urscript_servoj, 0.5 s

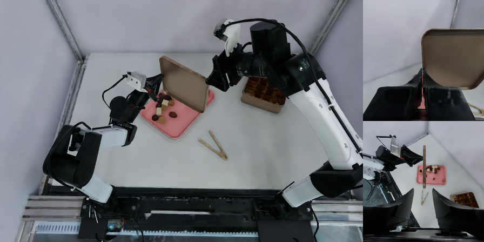R joints 35 87 111 -54 -19 -9, 297 -43 407, 49 74 -47, 82 -57 -2, 48. L joints -18 89 33 75 16 -6, 399 128 274, 78 -54 32, -57 -82 0, 2. Camera -178 35 946, 51 2 -86, 2 -100 -1
servoj([0.6031, 1.5191, 1.9355, -0.9370, -0.3264, -0.1501]) # right
rq_move(118) # right
servoj([-0.3122, 1.5516, 0.5705, 1.3090, 0.2862, -0.0965]) # left
rq_move(251) # left

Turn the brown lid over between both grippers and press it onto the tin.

servoj([0.6561, 1.8883, 2.4720, -1.4063, -0.2206, -0.1911]) # right
rq_move(153) # right
rq_move(255) # left
